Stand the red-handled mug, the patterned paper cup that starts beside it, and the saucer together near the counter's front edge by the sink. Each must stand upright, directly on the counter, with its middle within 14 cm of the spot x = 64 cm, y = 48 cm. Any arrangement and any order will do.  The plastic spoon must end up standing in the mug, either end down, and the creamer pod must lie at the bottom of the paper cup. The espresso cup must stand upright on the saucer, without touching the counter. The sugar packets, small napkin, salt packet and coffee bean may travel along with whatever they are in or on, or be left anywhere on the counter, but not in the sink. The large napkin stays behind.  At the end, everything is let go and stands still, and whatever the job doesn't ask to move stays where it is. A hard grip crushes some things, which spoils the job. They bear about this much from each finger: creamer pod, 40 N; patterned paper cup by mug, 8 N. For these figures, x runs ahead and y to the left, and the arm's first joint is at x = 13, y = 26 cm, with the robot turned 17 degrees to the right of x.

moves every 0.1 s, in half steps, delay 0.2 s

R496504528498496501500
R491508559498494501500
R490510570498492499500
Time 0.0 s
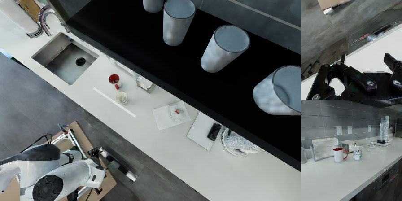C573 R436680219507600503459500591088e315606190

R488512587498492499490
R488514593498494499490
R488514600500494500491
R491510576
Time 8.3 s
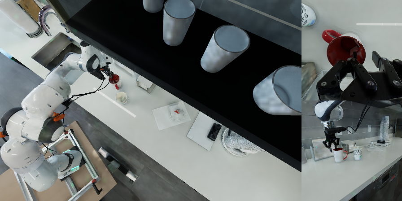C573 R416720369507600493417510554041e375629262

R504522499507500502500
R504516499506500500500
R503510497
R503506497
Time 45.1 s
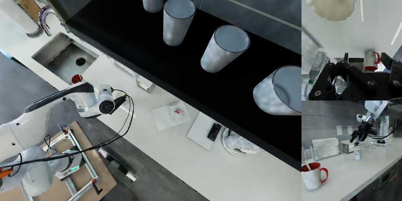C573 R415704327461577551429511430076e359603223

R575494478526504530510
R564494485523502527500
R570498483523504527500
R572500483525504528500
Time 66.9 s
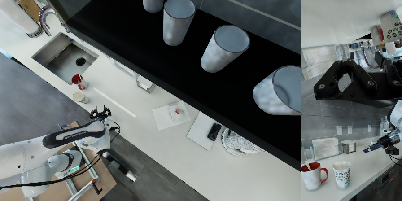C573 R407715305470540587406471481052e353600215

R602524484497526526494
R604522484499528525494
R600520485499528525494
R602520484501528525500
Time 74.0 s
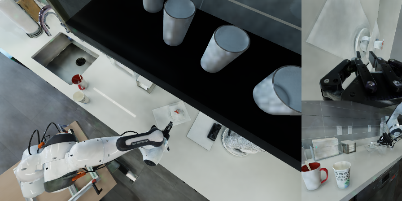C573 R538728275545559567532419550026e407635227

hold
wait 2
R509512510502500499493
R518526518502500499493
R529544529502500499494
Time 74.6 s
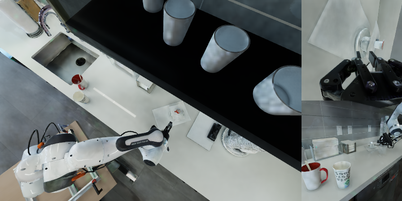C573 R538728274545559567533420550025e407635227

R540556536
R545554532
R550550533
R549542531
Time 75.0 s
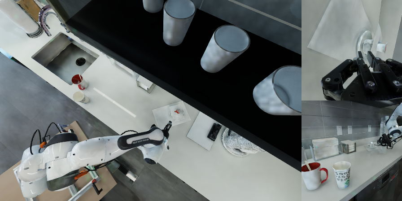C573 R538732277544560567533420550019e409637227

R546534528
R543528527
R541526525
R538524522
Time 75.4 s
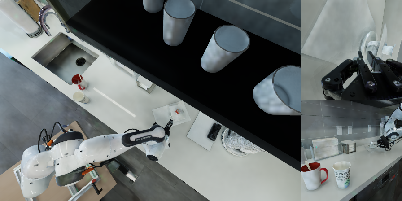C573 R541737280543560567533420550019e412643229

R536524523
R534524521
R532524522
R529522519
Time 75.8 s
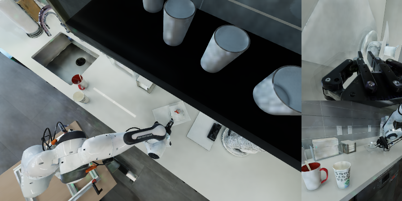C573 R543739283544559568533419549019e413646230

R525518515
R524516512
R521512508
R521512506
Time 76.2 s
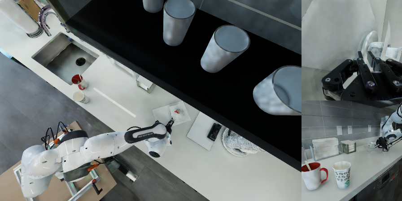C573 R544740284544559568533419549019e414648231

R517510507
R514508506
R509502503
R504502501
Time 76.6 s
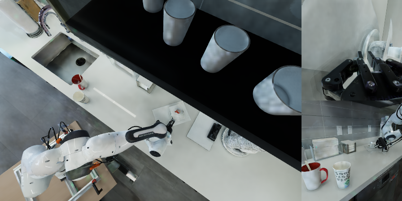C573 R546741285545559567533419549019e415651231

hold
R498502499
R495502497
R495502497
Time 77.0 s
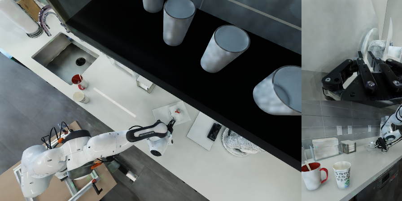C573 R547742286545558567532419549019e415652231

R495502497
R495502497
R495502497
R495502497
R495502497
R495502497
R495502497
R495502497
R495502497
R495502497
R495502497
R496502499
R496502499
R496502499498498501482
R496502499498498501482
R498500499500500500484
R501494502500500500494
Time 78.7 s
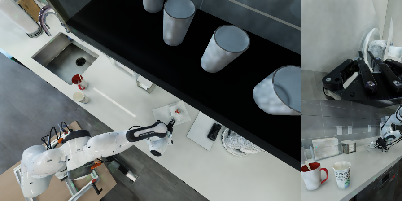C573 R547742285545559567533419549011e415652231

R501494502500500500495
R501494502500500500495
R501494502
R502492501
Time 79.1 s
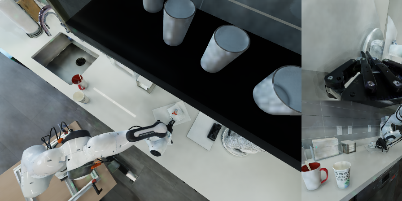C573 R547743285545559567533420549006e415652231

R502492501
R503492503
R503482503
R502470501
R499456502
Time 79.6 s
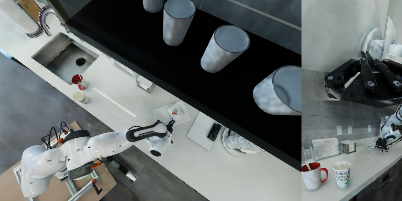C573 R547742285545559567533420550006e415652231

R494444502502498499495
R468442505502494499495
R442446509502488499495
R417458514502484499495
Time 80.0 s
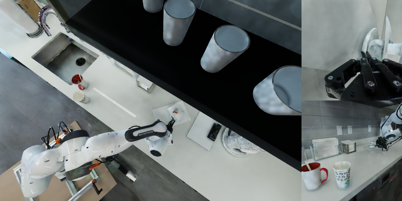C573 R546739285544560567533420550005e414649231

R399466518504478499495
R401472517506478498495
R399472518506478498495
R399470518507478496495
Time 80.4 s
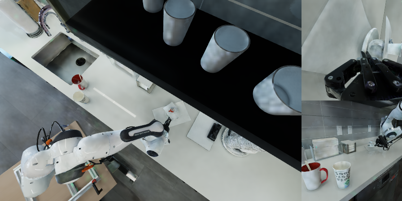C573 R536736286540562568531421553005e410641231

R401468517509478495495
R401466517509478495495
R401464517509478495495
R405462518510480493495
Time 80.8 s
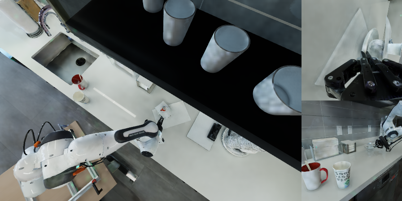C573 R522737288532563571527422557005e405633229

R405462518510480493495
R404462520510480493495
R408462519511480495495
R409460523511480495495
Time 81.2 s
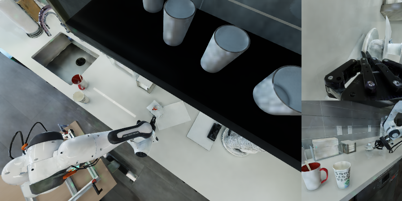C573 R507737290524563574521423560005e399626228

R411460524510480493495
R414462526510480493495
R412462528510480493495
R414464532510480493495
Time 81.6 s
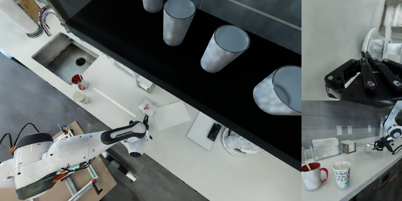C573 R492737292516563576516422561005e394620227

R416464533510480493495
R417464535510480493495
R417464537511480495495
R422464538511480495495
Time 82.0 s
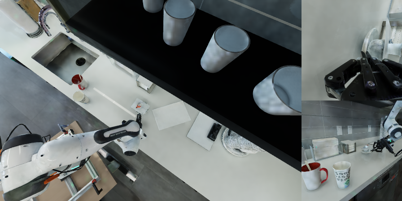C573 R477737296509562578510422562005e388616226

R422464540508478493495
R421464542508478493495
R423464544508478493495
R422464546509478495495
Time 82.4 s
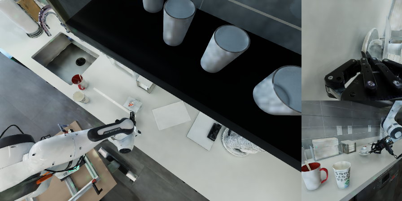C573 R463736300501562578504422562005e383613226

R422466546509478495495
R425466543509478495495
R424466546510478493495
R424466546510478493495
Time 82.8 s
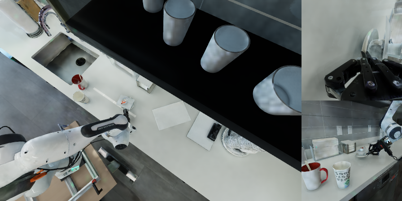C573 R450736305493562578498422562005e379610226

R426466547511480495495
R424464548511480495495
R425464550511480495495
R427464549511480495495
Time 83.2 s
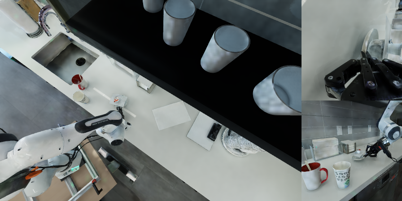C573 R436737310485562577492422562005e375609227

R428464551511480497495
R426464551511480497495
R428464551511480497495
R426466553511480497495
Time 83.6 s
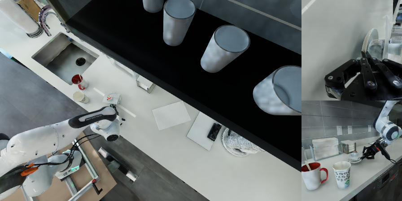C573 R422737315477562575486422561005e371607227

R426466553511480497495
R432466552511480497495
R434466553511482497495
R438468552511482497495
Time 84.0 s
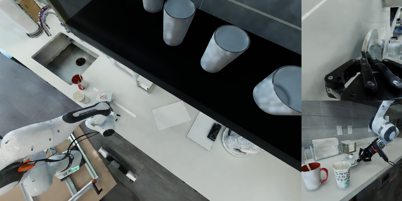C573 R409737320469562572480422559005e368606228

R454470547511486497495
R468482541511490497495
R482492537511492497495
R493494533511496497495
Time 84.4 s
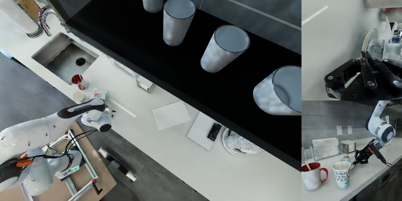C573 R398737324462562569475422557005e366606230

R506500534511498497495
R512504534512502498495
R517506535512502498495
R519502536512502498495
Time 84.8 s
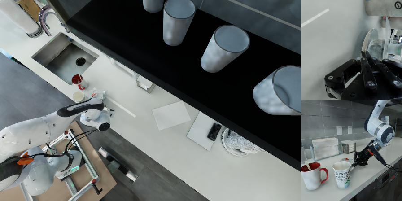C573 R394739324460562568472422556005e366606230

R522502537511504497495
R524500539511504497495
R524506537510504497495
R524508537510502497495
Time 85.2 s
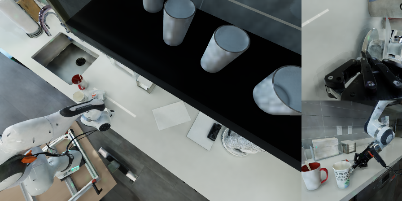C573 R393741323460561568472421555005e367607231

R524506537510502497495
R523506535508502498495
R523506535508504498495
R523504535508504498495
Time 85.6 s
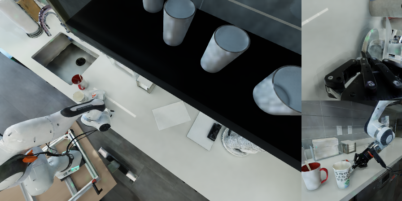C573 R393741324460561568472421554005e368607232

R523504535508504498495
R522504531508502498495
R518502524
R511500516
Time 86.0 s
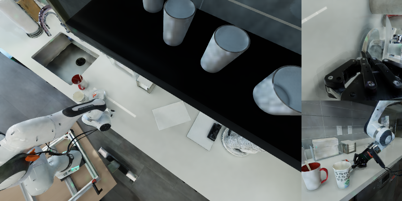C573 R394742326461560570472420553005e369608233

R506500505
hold
R498500494
R496498495
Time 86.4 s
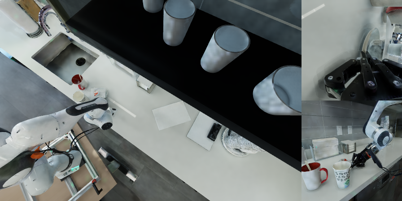C573 R396742329461558571472419551005e371609234

R496500495
R500494492498500501514
R500490487498500501513
R507478475498500501512
R515466460498500501510
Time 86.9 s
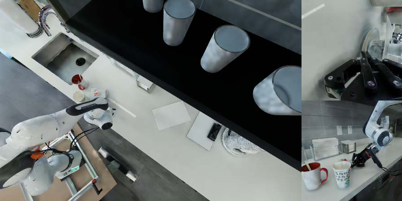C573 R396742329462558571472419551007e371609234

R522450448
R523434437
R513396446499500504512
R501366456500500506512
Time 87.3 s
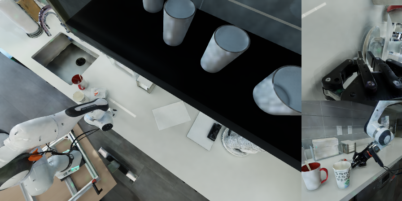C573 R399741326463560571470420552018e370608232

R488358472493492498511
R476364484487486491500
R467392495478478484507
R459420504473474479507
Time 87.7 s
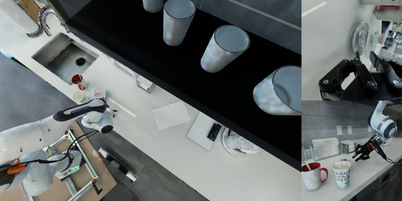C573 R403727323463561570468421552030e362604226

R462448511470474476506
R470466519469474472500
R477478521468474470508
R482482522468474470508
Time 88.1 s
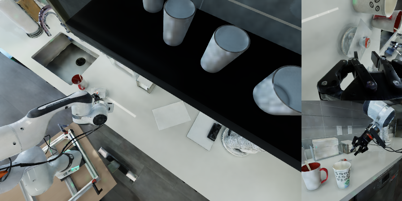C573 R399716324462572558451431554037e352601221

R484486524468476470506
R487488525467476468500
R489490526467476468500
R490494528467476468500
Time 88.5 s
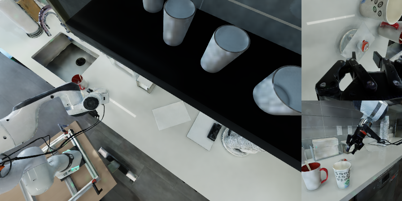C573 R395714328468585541433449553045e350601222

R492494529470476469508
R494496529470476469508
R499498519477486480506
R498496515478488482500
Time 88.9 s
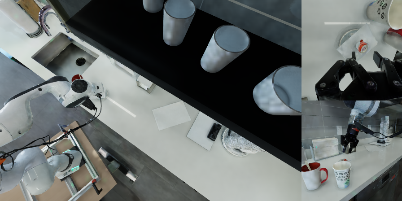C573 R392713333479595524418469548050e350602224

R501496510476488482500
R502494506475488480500
R501492502480492487500
R501492502480494487500
